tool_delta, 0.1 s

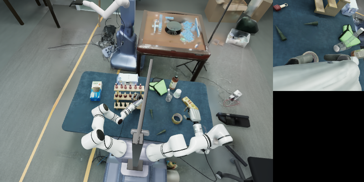R 424 1101 484, -51 75 42, 16 -40 90, 26, tips -3 100 121, -12 126 142, -19 82 91, -37 86 78, -52 84 64. L 11 1165 707, -29 0 96, 96 0 29, 11, tips -29 96 109, -24 109 150, -7 83 92, 3 93 75, 22 92 73. Camera 1327, 2 84 54, 100 -2 0

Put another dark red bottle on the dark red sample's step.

R500500500500500500505t500500500i500500500 L500500500500500500489t500500500i500500500
